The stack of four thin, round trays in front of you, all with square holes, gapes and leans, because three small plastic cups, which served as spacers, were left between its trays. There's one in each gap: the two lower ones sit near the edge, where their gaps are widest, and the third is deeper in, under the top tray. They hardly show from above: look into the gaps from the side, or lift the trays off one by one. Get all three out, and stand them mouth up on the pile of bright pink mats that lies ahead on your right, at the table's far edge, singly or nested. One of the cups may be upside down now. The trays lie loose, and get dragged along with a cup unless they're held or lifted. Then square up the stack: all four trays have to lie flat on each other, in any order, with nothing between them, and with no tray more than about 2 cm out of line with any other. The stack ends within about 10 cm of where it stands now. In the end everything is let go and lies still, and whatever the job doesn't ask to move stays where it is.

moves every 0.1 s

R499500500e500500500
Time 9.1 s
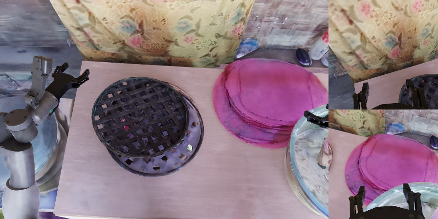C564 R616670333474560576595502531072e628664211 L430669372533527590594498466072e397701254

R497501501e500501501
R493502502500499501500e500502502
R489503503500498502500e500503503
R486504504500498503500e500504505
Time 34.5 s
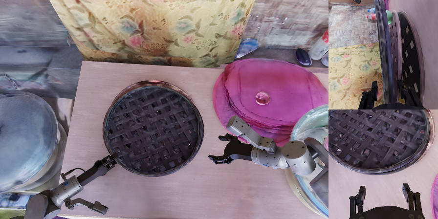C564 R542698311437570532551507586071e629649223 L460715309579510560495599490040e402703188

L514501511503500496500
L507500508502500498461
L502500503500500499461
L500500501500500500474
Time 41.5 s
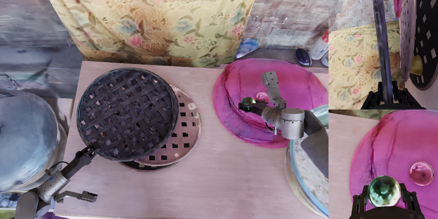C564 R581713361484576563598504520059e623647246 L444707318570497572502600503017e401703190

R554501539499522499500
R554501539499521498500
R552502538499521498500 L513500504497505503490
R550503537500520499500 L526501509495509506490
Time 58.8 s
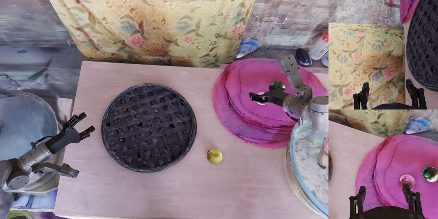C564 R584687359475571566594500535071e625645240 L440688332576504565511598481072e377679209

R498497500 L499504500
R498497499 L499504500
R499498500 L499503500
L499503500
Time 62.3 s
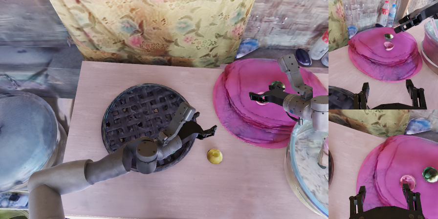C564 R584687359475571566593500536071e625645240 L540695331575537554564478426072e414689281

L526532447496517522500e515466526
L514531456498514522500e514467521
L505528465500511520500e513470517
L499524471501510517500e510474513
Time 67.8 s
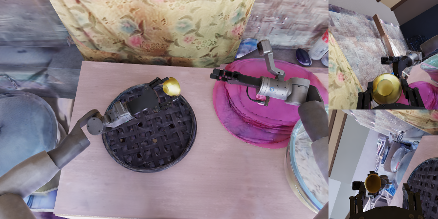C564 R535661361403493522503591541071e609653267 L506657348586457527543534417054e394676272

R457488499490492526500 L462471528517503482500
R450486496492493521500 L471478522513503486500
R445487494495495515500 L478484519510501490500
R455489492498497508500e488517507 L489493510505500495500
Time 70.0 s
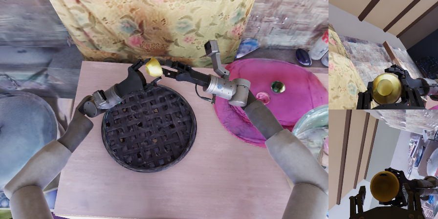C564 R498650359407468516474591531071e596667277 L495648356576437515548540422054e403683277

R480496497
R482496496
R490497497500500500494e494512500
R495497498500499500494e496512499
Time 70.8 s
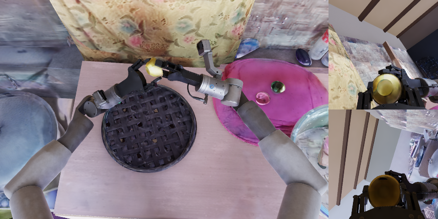C564 R492649358407468516474591531059e593670278 L495648356576437515548540421054e403683277

R499500499500500500494
R499500499500500500494
R499500499500499500494
R499500499500499500504
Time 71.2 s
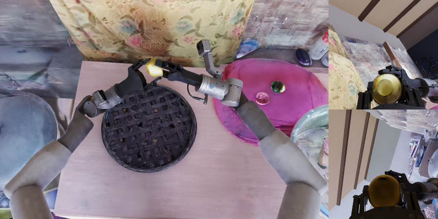C564 R492649358407468515473591531059e593670278 L495648356576437514548540422054e403683277

hold
hold
hold
L500501501500500500519
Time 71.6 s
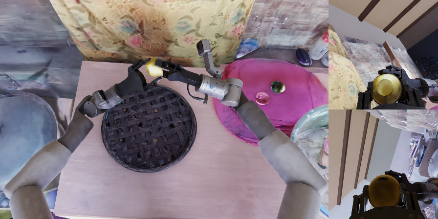C564 R492649358407468515473591531059e593670278 L495648356576437514548540422054e403683277

L500501501500500500519
L500500501500500500514
R502501502
R502501502
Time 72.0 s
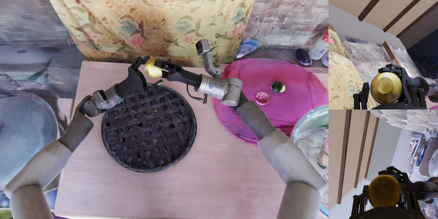C564 R491648358407468514473591531059e592670278 L495648356576437515548540421072e403683277

R501501502
hold
L490503496
L480507491
R511502507500501499500 L465512485
R522503514500502498500e500507498 L457514480
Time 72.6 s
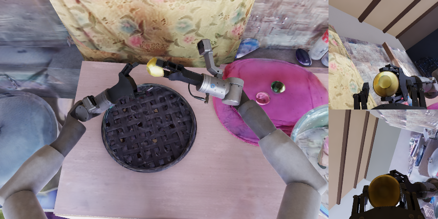C564 R494649359406469515475592531059e593670278 L485652352576437514547540421072e398683272

R539507523500506490500e511501493 L453511478e474505467
R549511528499510484500 L454507476e476504465
R553511526500514479500 L463503481
R548511520500515477500 L474501486
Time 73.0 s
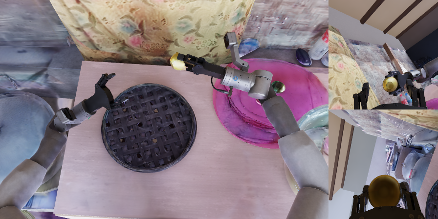C564 R512656369405494530504595530059e600666274 L469654345576437514547540421072e389684261

R544512516500514475500 L488500492
R544512516500514475500e518484487 L496500497
R544511517500514476500e514487490
R543509516500513477500 Le502509496
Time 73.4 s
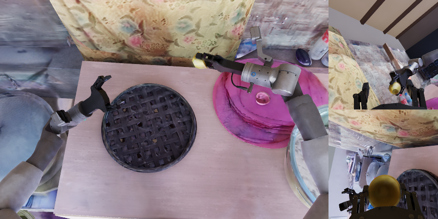C564 R531664376418529549544587523059e608659268 L467654343577437514547540421072e387684259

R543509517500514476500 Le503510496
R543511517500514475500
R543514516500513475500
R545517517500514475500e498494502
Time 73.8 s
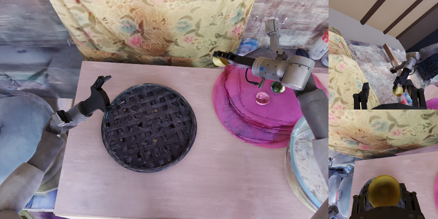C564 R550670383446556562576564509059e609653267 L467654343576437514547540421072e388686259

R546522516500514475500e496499504
R542525516500513476500 Le503509497
R544535515499513476500 Le503510497
R545541515499513476500
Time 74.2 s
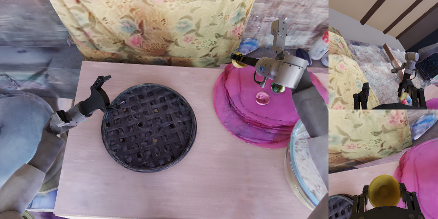C564 R570682389483570569594533490059e608653269 L467654343576437514547540421072e389687258

R543549512499511480500
R538554509498509483500
R535557506498508486500
R529555505498507488500
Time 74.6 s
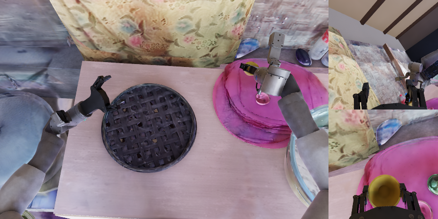C564 R585699393507572569597511478059e606656271 L466654343576437514547540422072e389688258

R522551503498505491500 Le503508497
R516545502499504493500 Le503509497
R509537501499502496500
R503532499
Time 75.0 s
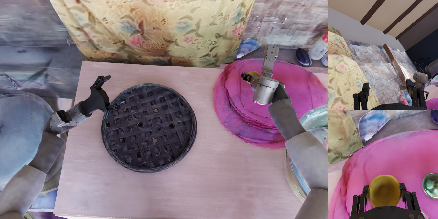C564 R593717394519572567596501472059e603662272 L466654343576437514547540422072e390690258

R501526499
R500525499
R499515499
R499507499
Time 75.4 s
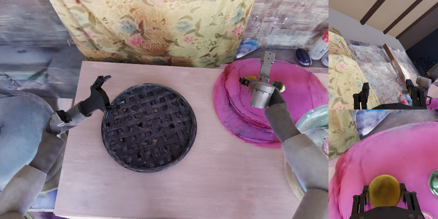C564 R593725394519572567596501472059e602665273 L466654343576437514547540422072e390690258

hold
hold
hold
hold
R499501500500500500514
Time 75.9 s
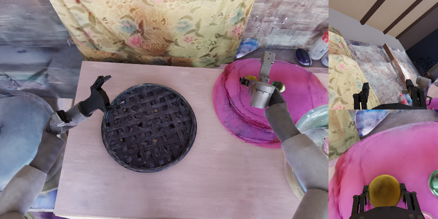C564 R593725394519572567596501472060e602665273 L466654343576437514547540422072e390690258

R499501500500500500514
R500500500500500500510
hold
hold
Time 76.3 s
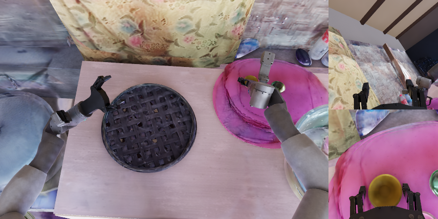C564 R593725394519572567596501472071e603664272 L467654343576437514547540422072e390690258

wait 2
R499487496
R498474492
R495456487
R494446484
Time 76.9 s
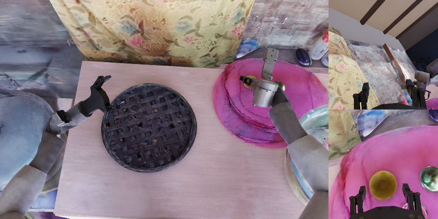C564 R592714389520573566596500472071e606661270 L467654343576437514547540422072e390690258

R495452488
R495463491
R497482494
R498492499
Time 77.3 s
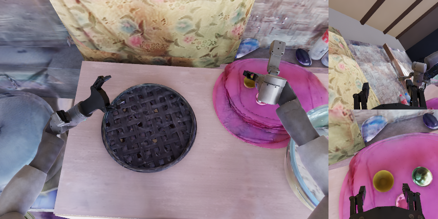C564 R591702386519572567596500472071e609657268 L467654343576437514547540422072e390690258

hold
hold
hold
hold
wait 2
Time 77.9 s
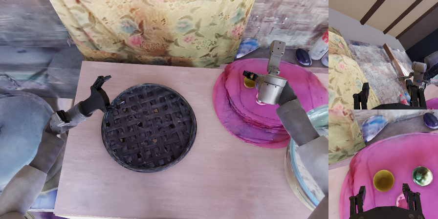C564 R591702386519572567596500472071e609657268 L467654343576437514547540422072e390690258

hold
hold
hold
hold
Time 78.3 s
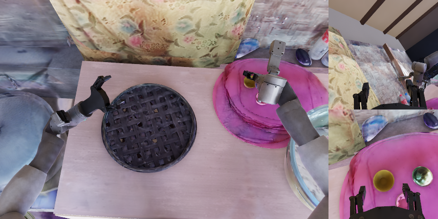C564 R591702386519572567596500472071e609657268 L467654343576437514547540422072e390690258

hold
hold
hold
hold
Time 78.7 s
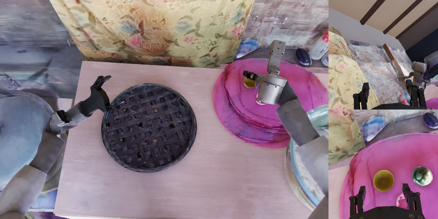C564 R591702386519572567596500472071e609657268 L467654343576437514547540422072e390690258

done
